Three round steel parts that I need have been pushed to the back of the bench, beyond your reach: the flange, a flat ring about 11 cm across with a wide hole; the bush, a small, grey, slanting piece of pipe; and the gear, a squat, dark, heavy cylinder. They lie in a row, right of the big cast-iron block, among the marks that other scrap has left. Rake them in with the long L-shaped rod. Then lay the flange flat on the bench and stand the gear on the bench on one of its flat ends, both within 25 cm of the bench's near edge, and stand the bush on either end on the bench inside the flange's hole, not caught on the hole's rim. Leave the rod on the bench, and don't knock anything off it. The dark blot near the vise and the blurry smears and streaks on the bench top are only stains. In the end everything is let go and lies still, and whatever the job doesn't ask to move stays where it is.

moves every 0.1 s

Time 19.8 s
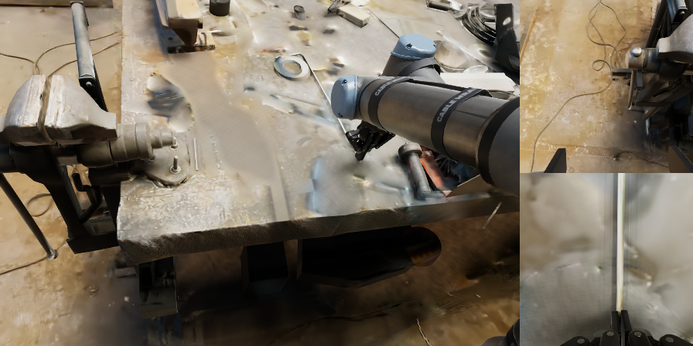C554 R590675395502600494596500528005 L387587291483588545594501534087

R509499476
R509499476
R509499476
R509499476
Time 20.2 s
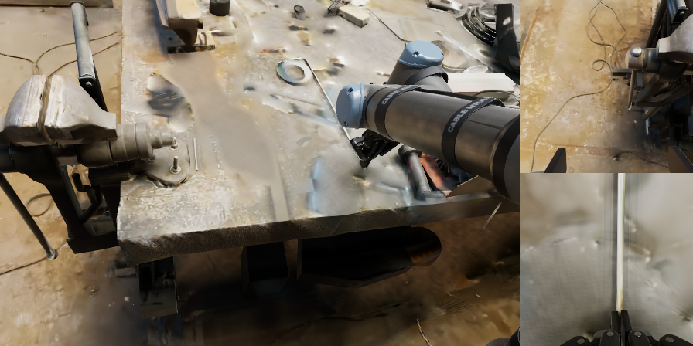C554 R592675390502600494596500528005 L387587291483588545594501534087

R509500476
R509500476
R509500476500499499494
R510500476
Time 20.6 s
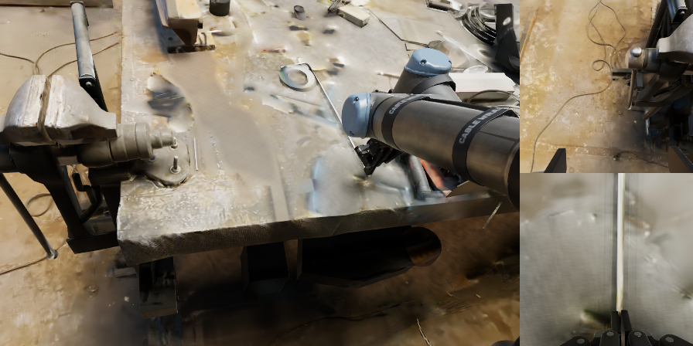C554 R594675384502600494596500528005 L387587291483588545594501534087

R510499476
R510499476
R510499476
R510500476
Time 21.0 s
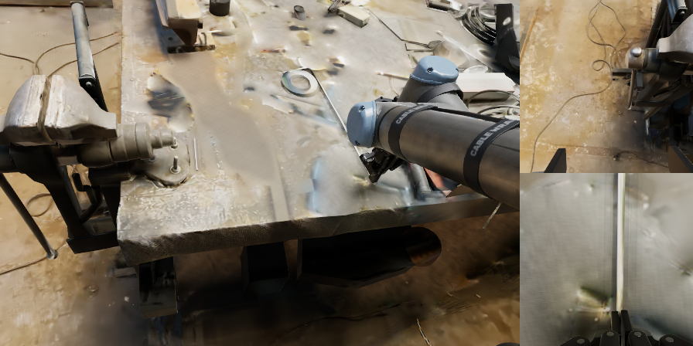C554 R596675379502600493596500529005 L387587291483588545594501534087

R509500476
R509500476
R509500475
R510500475499499500494
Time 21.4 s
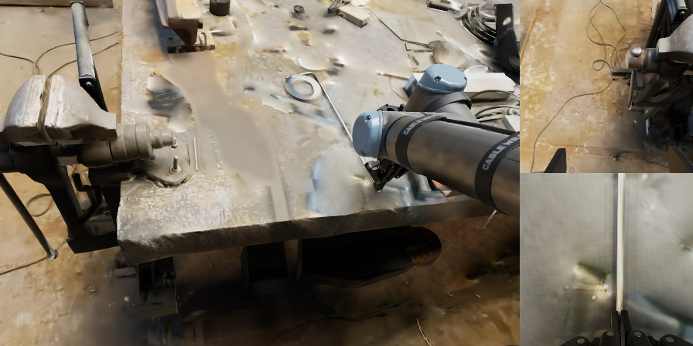C554 R598675373502600493596500529005 L387587291483588545594501534087

R510500476
R510500476
R509500476
R509500475
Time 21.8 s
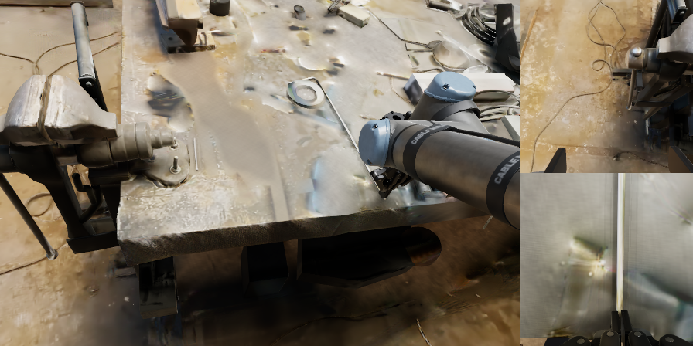C554 R601675368502600493596500529005 L387587291483588545594501534087

R509500475
R509500475
R509500476
R509500476
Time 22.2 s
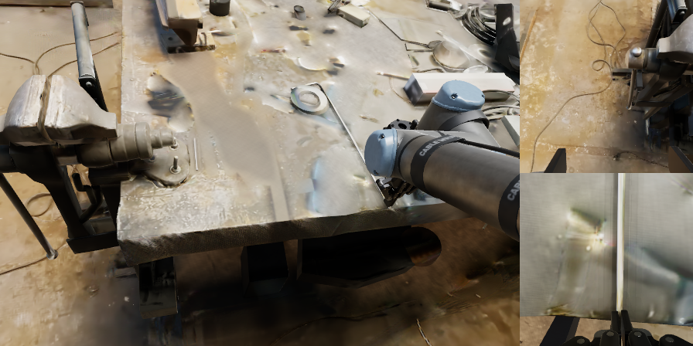C554 R603675362502600493596500529005 L387587291483588545594501534087

R510500476
R510500476
R510500476
R510500476
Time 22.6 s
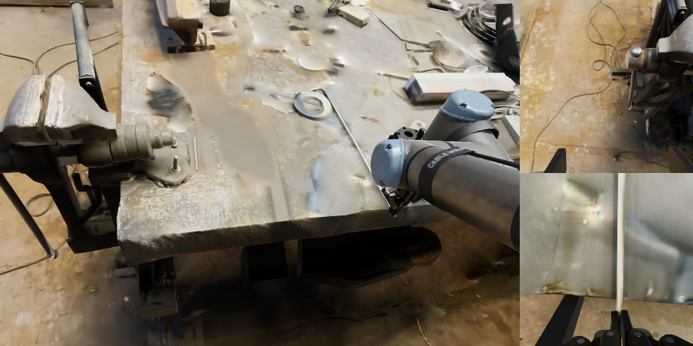C554 R605675357502600493596500529005 L387587291483588545594501534087

R509500476500499500494
R509500475
R509500475
R509500475
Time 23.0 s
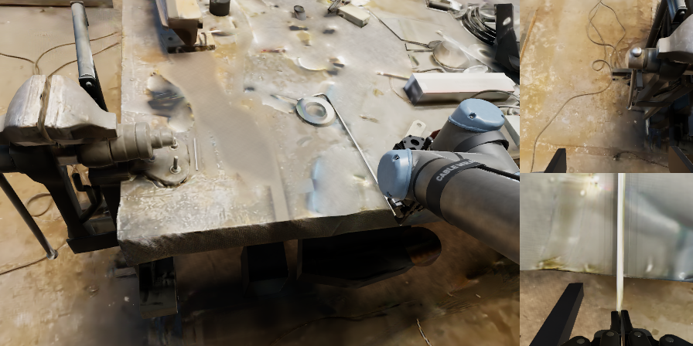C554 R607675351502600493595500530005 L387587291483588545594501534087

R509500476
R510500476
R510500476499499499494
R510500475
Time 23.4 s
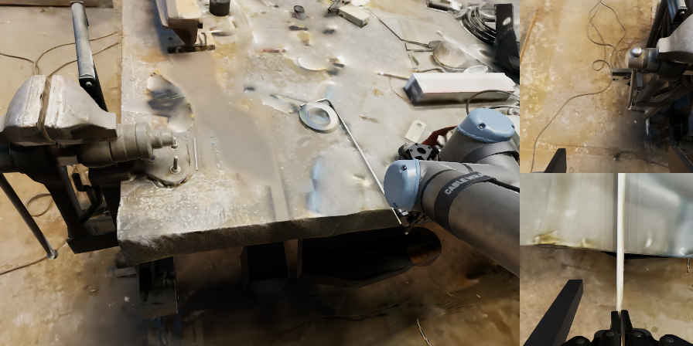C554 R609675346502600493595500530005 L387587291483588545594501534087

R510500475
R510500475
R509500475
R509500475
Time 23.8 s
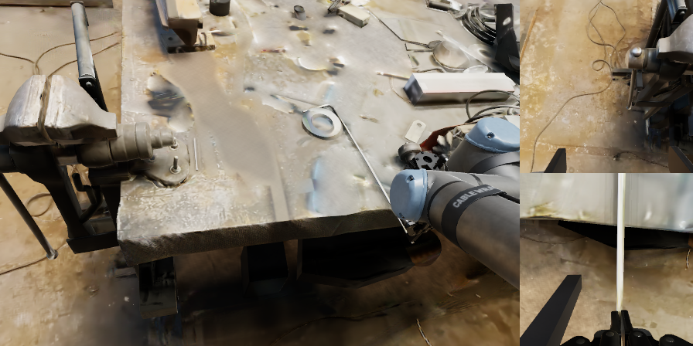C554 R612675340503600492595500531005 L387587291483588545594501534087

R509501475
R509501475
R510501475
R510501475
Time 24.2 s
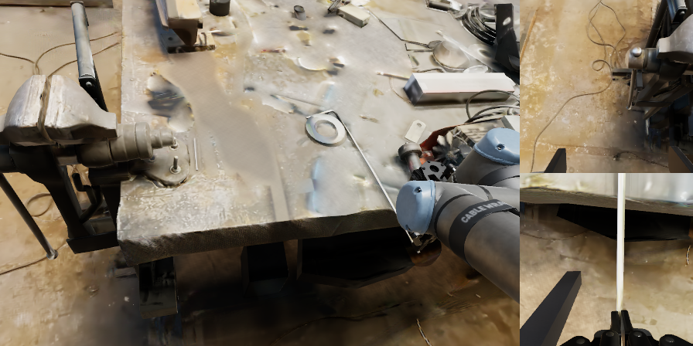C554 R614675335503600492595500531005 L387587291483588545594501534087

R510500475
R509500475
R509500475
R509501475499499500494
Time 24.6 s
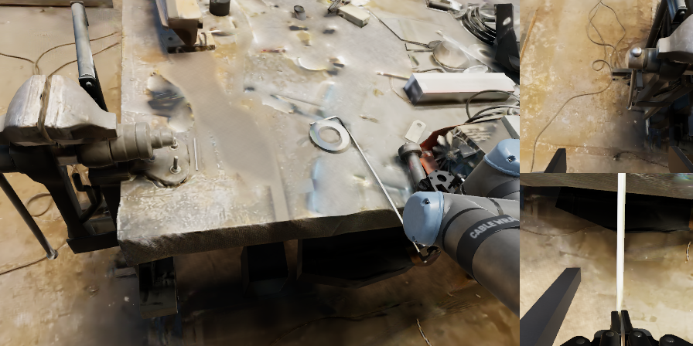C554 R616675329503600492595500531005 L387587291483588545594501534087

R509501476
R509501476
R509501476
R509501475
